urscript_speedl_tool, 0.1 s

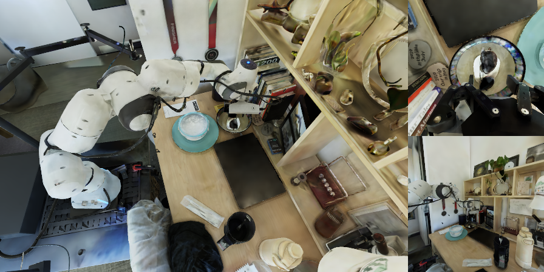R 174 845 624, 0 100 2, -100 0 2, 71. Camera 954, 0 86 50, 100 0 0

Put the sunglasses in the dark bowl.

speedl(in_tool([0.061, 0.093, -0.165, 0.03, 0.00, -0.01]), a=5)
rq_move(0)
